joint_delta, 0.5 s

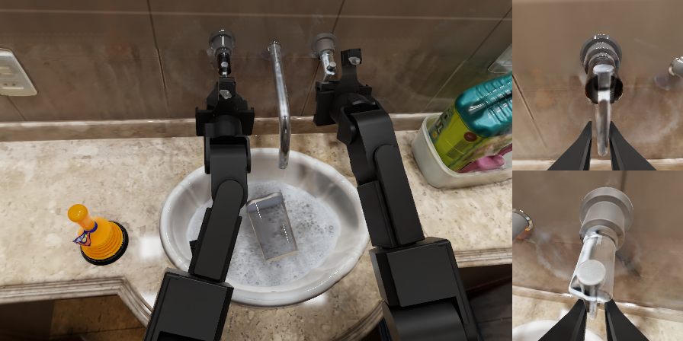R joints -70 0 17 -39 -17 -1 43, 900 -107 254, 89 18 -42, 19 -98 -1, 17. L joints 61 6 -17 45 6 18 -22, 891 91 253, 100 3 -9, 3 -100 -2, 17. Torso joints 100. Base. Camera 429 109 794, 46 -12 -88, -6 -99 10

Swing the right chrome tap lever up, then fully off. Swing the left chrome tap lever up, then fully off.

R500498500500499501501487 L503501500502504497498487 B500500500
